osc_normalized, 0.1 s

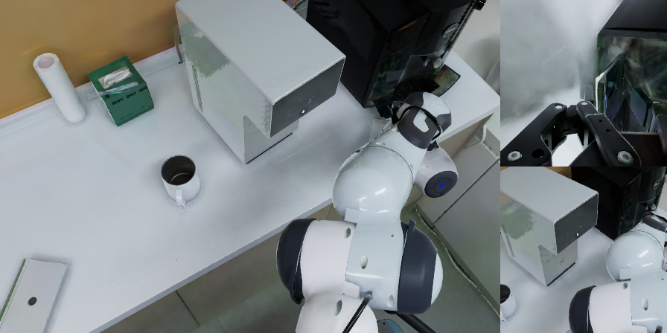R 569 -627 49, 77 -38 -52, 46 -23 86, 40. Camera 155 26 1019, 41 -23 -88, -48 -88 0

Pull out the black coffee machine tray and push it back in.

[0.000, 0.000, 0.000, 0.000, 0.000, 0.000, 0.05]
